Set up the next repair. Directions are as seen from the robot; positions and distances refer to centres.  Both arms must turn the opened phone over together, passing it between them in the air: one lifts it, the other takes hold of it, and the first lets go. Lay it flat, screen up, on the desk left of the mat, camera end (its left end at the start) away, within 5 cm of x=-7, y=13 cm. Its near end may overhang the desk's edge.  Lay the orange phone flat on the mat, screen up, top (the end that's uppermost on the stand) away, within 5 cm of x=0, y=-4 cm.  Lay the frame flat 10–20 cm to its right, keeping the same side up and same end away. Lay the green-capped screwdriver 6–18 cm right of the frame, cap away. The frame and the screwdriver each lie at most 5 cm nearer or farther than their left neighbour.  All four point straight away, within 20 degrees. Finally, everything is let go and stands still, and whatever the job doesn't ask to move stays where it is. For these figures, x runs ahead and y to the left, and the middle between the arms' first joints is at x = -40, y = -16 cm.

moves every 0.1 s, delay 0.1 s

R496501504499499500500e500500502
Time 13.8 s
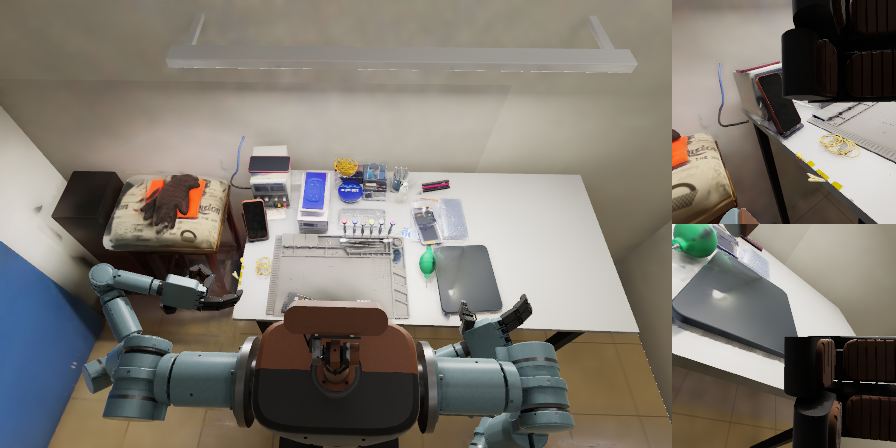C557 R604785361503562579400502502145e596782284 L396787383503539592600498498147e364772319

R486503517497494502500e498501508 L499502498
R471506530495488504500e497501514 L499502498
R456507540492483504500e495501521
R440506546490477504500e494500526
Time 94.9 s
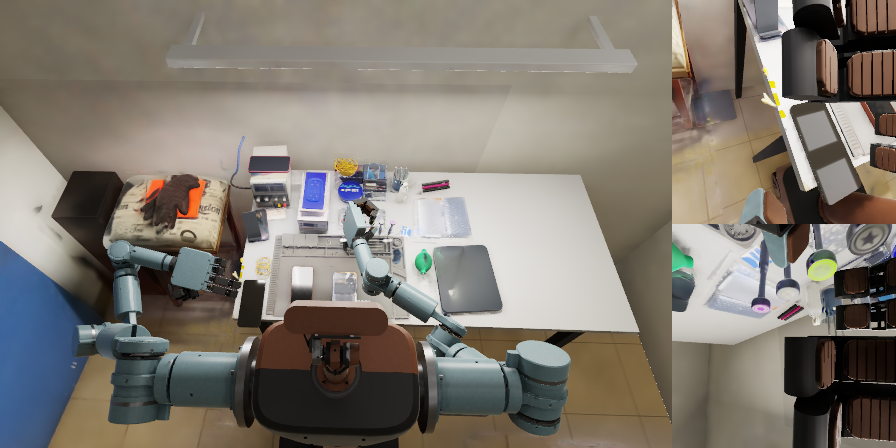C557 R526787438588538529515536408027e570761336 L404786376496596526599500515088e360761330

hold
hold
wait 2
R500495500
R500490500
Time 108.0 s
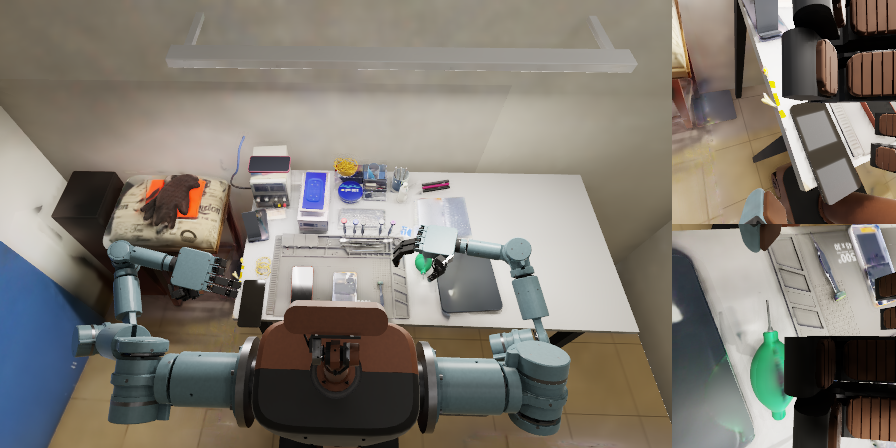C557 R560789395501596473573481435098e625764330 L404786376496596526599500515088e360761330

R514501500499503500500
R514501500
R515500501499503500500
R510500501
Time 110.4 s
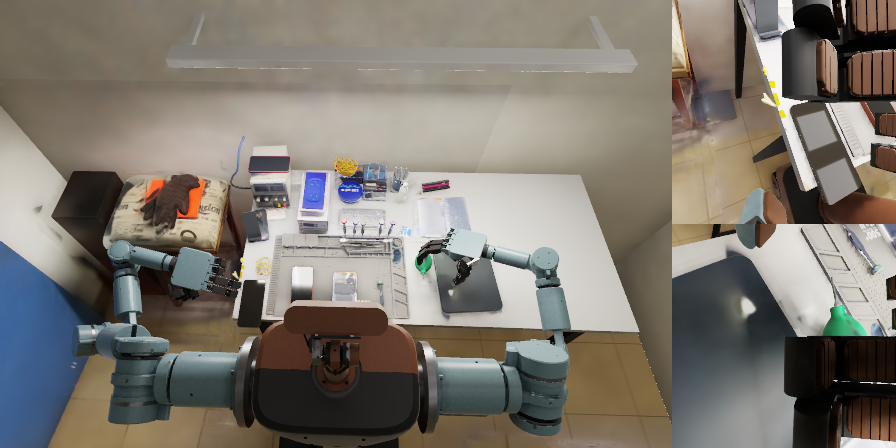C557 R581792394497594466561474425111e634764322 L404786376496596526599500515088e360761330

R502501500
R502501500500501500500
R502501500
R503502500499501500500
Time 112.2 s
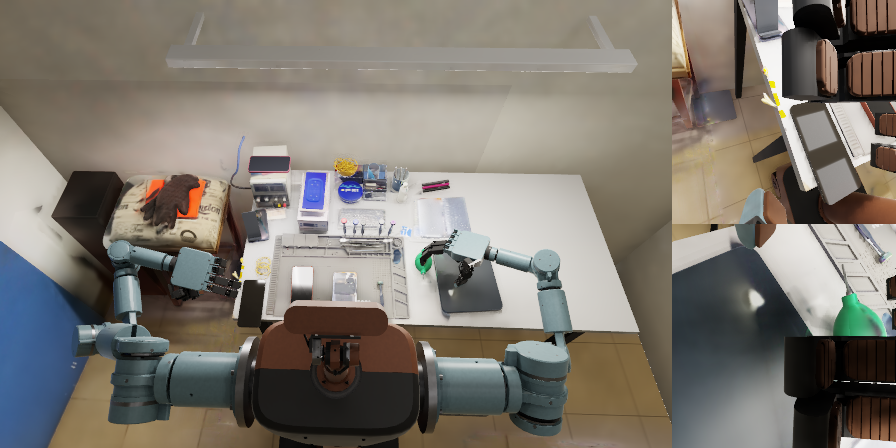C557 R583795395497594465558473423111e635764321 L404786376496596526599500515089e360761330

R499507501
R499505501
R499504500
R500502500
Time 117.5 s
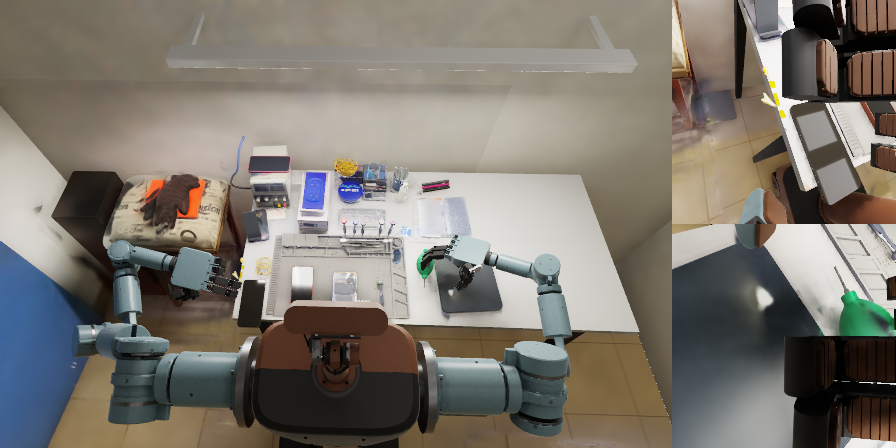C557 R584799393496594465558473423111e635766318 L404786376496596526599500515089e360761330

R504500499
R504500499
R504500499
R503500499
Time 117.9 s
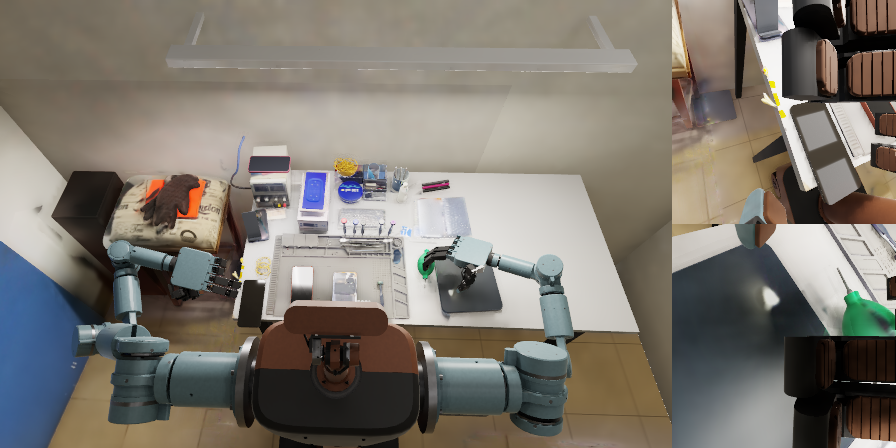C557 R586799392496593465558473423112e635765318 L404786376496596526599500515089e360761330

R503500499
R503500499
R502500499
R502501500
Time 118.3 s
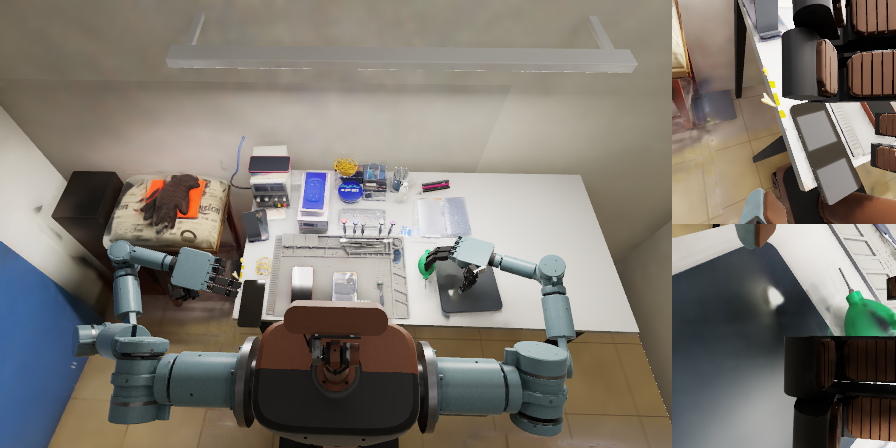C557 R587799392496594465558473423112e636765318 L404786376496596526599500515089e360761330

R502501500
R502500499
R502500499
R502500499
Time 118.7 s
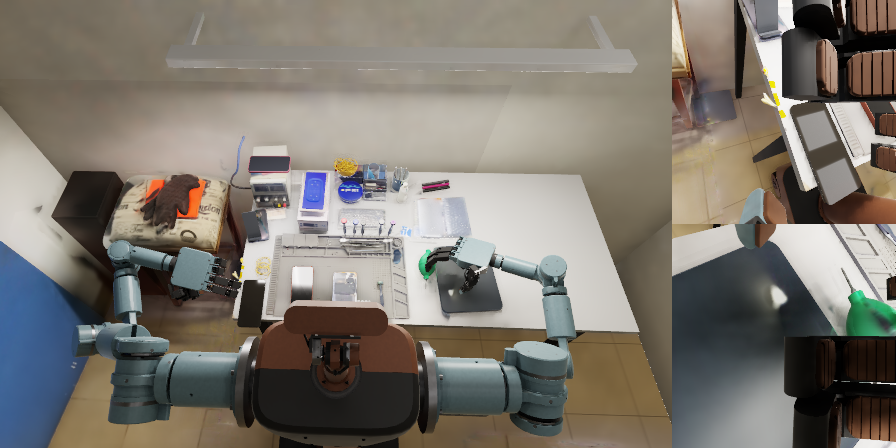C557 R588800391496593465558473423112e636765317 L404786376496596526599500515089e360761330

R502500499
R502500499
R502500500
R503500500
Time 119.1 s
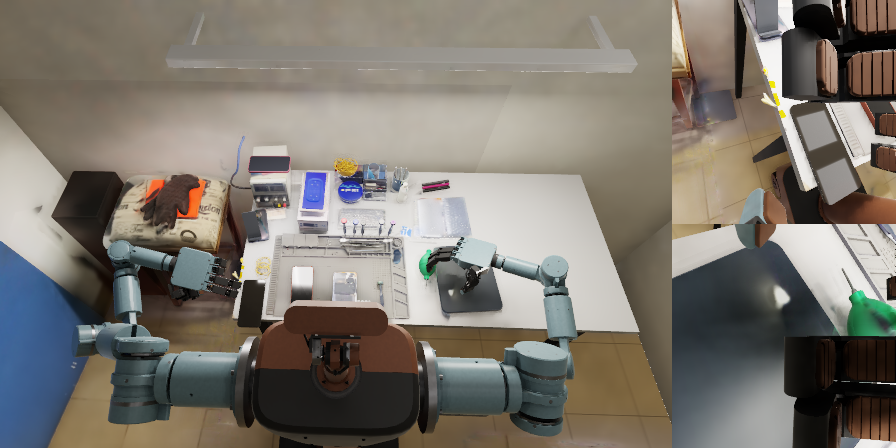C557 R589800391496593465558473423112e636765317 L404786376496596526599500515089e360761330

R502501499
hold
hold
hold
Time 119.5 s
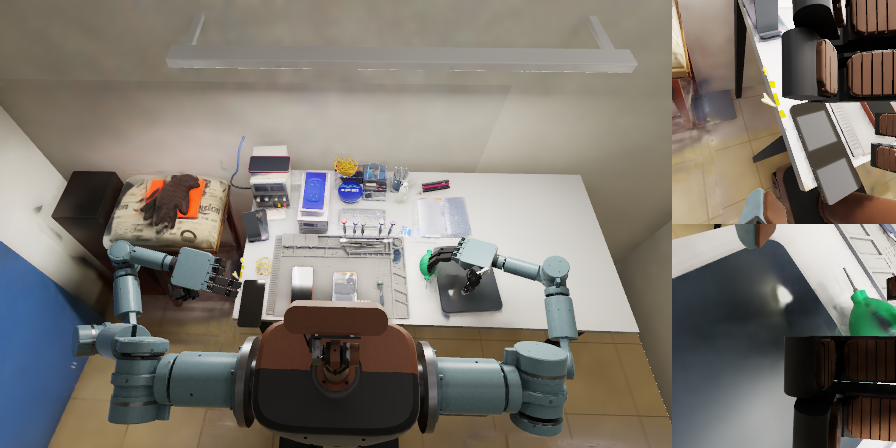C557 R590800391496594465558473423112e637765317 L404786376496596526599500515089e360761330

hold
R500499500
R500498500
R500496500
R500495500
R500493500
R500489500
R502487500
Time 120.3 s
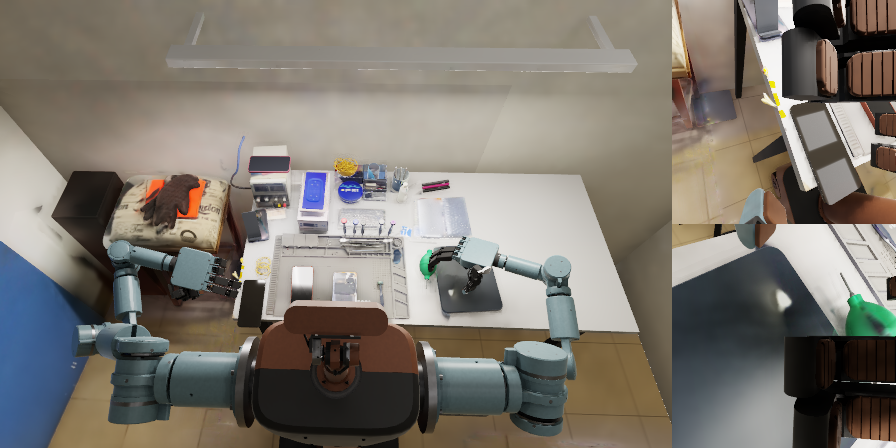C557 R590797390496593464558473423112e637764317 L404786376496596526599500515089e360761330

R503487499
R503487498
R502490499
R503490498
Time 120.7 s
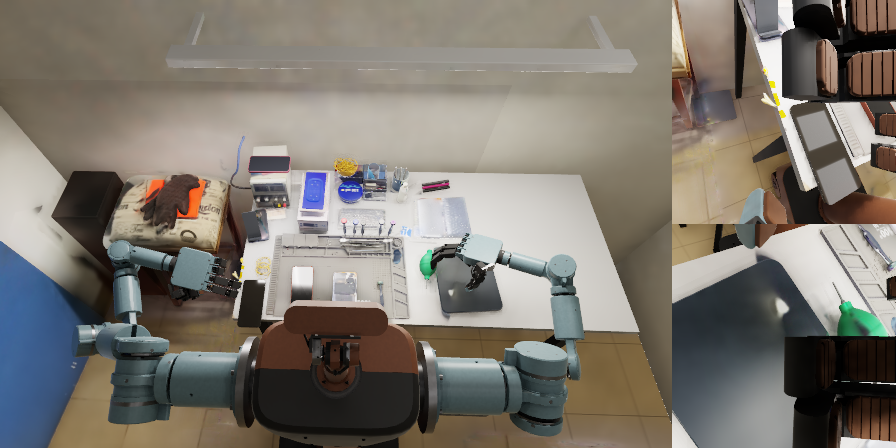C557 R591792390496593464558473423112e639763316 L404786376496596526599500515089e360761330

R505488497
R506488497
R505488497
R504490498
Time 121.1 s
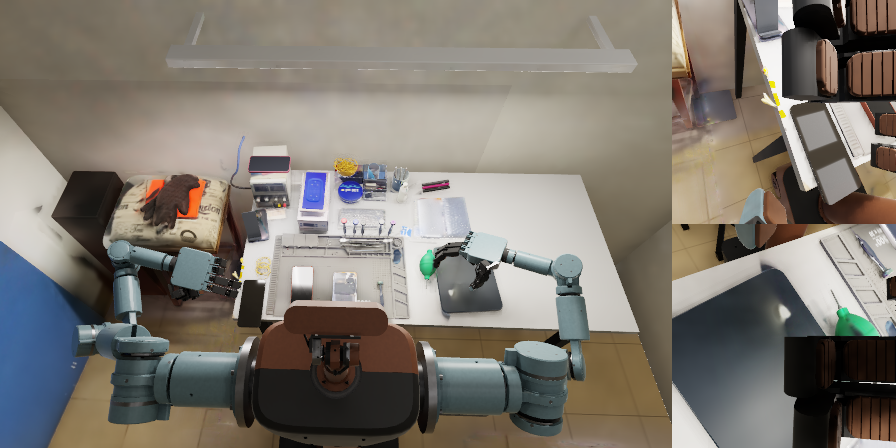C557 R592787389496593464558473423112e641761315 L404786376496596526599500515089e360761330

R505491497
R506490496
R507489496
R505492497
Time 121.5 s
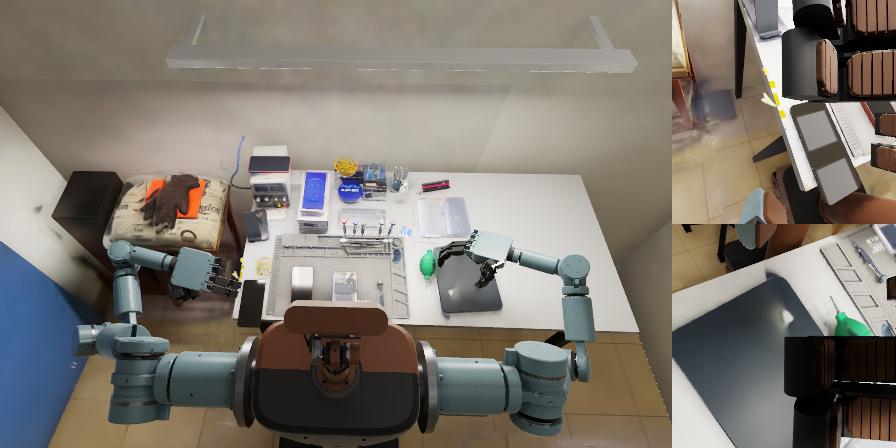C557 R595783387496593464558473423112e643760314 L404786376496596526599500515089e360761330

R502497499
hold
hold
hold
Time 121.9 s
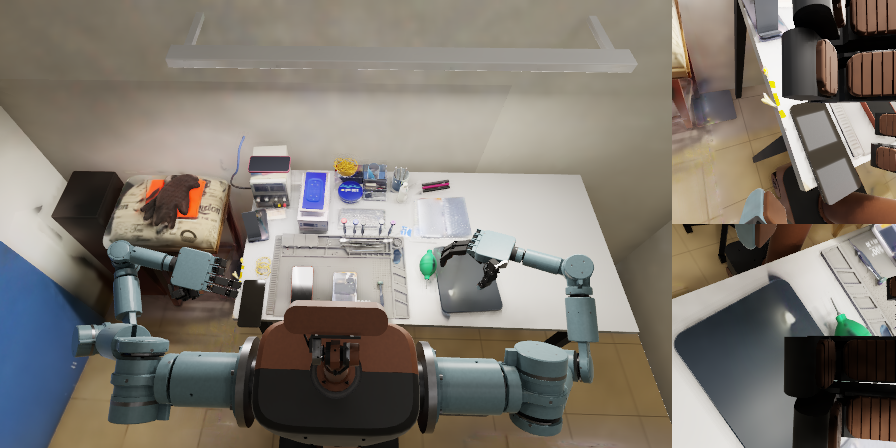C557 R596781387496593465558473423112e644759314 L404786376496596526599500515089e360761330

hold
hold
hold
hold
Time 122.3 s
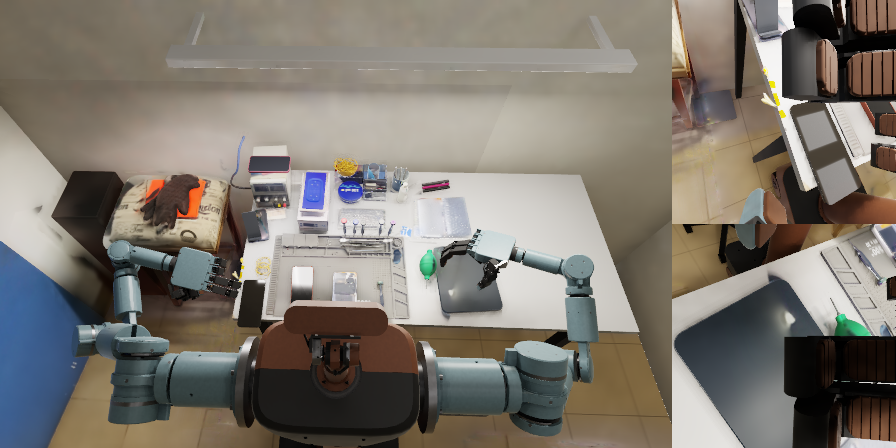C557 R595781387496593465558473423112e644759314 L404786376496596526599500515089e360761330

hold
hold
hold
hold
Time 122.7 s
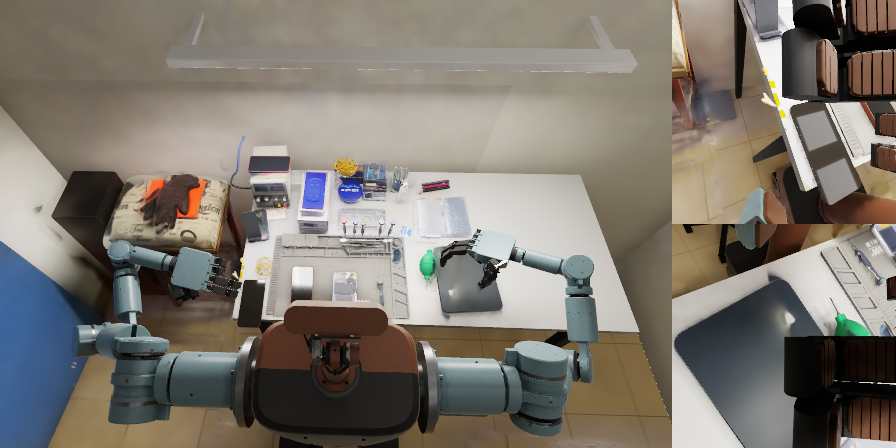C557 R596781387496593465558473423112e644759314 L404786376496596526599500515089e360761330

hold
hold
hold
hold
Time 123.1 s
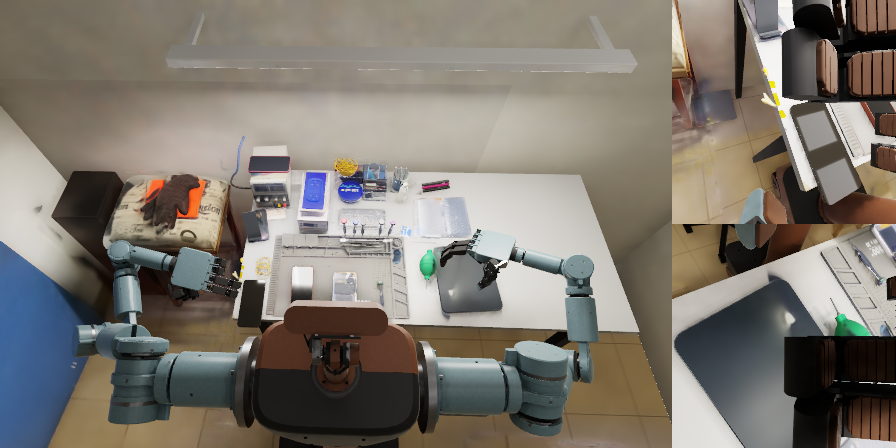C557 R596781387496593465558473423112e644759314 L404786376496596526599500515089e360761330

done
